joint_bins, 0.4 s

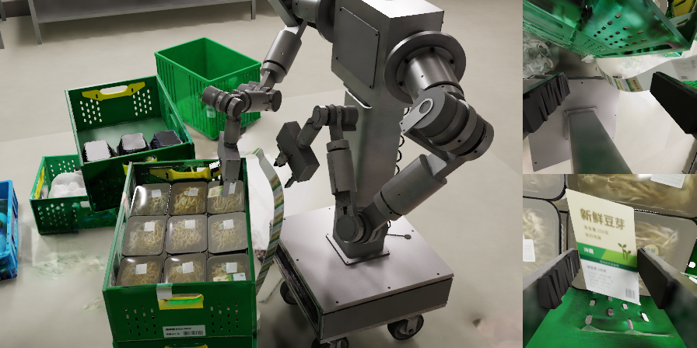R joints 142 -107 -105 -54 -12 108 45, 448 -31 786, 14 -5 -99, -17 -99 3, 54. L joints 56 92 -28 -115 -23 111 -99, 278 56 857, 18 -42 -89, 9 -89 44, 76. Camera 869 1471 1905, -28 -77 -56, -94 34 0

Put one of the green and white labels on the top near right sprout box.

132 132 115 132 141 130 143 126 142 117 178 136 163 79 189 201
